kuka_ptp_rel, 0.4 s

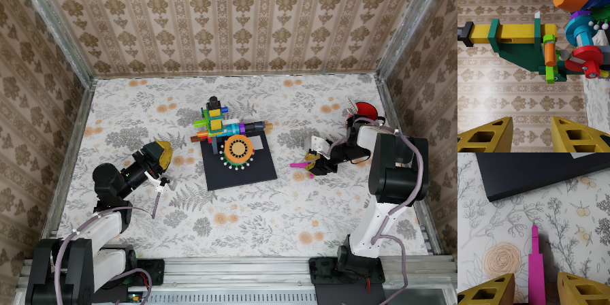R joints -11 109 61 -42 -46 -91, 329 -237 38, 11 70 -70, 99 -14 0, 30. L joints -4 64 11 55 44 89, 291 184 207, 71 -71 2, 1 -2 -100, 26. Camera -161 0 965, 50 2 -87, 0 -100 -2

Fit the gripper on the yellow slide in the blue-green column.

R: PTP_REL {A1 0.03, A2 -0.03, A3 -0.05, A4 0.18, A5 -0.02, A6 0.12}
R: GRIP(31.1)
L: GRIP(26.1)
